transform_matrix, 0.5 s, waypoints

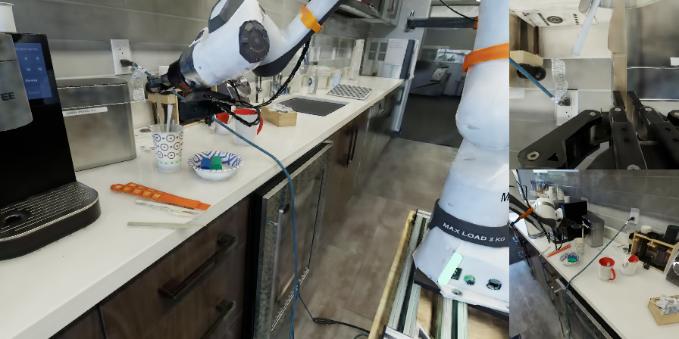R 708 121 214, 92 -14 -36, 15 99 -1, 9. Camera 87 641 336, 48 -78 -40, -84 -54 5
matrix: -0.359 0.151 0.921 0.708 0.044 0.988 -0.145 0.121 -0.932 -0.012 -0.361 0.214; gripper: 0.009

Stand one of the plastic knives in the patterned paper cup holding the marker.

matrix: -0.341 0.144 0.929 0.701 0.053 0.990 -0.134 0.126 -0.939 0.004 -0.345 0.143; gripper: 0.000
